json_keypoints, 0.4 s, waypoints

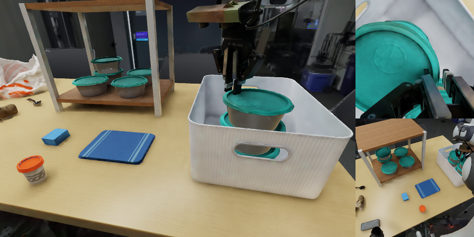R 618 -154 187, 0 0 -100, 34 94 0, 24. Camera 174 -316 338, 71 54 -46, 59 -80 -2
{"arm": {"points": [617.7, -153.9, 307.4, 610.4, -174.2, 187.4, 625.4, -133.2, 187.5]}}

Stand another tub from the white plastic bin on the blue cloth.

{"arm": {"points": [618.6, -154.9, 305.1, 615.3, -164.4, 185.1, 622.3, -145.3, 185.1]}}
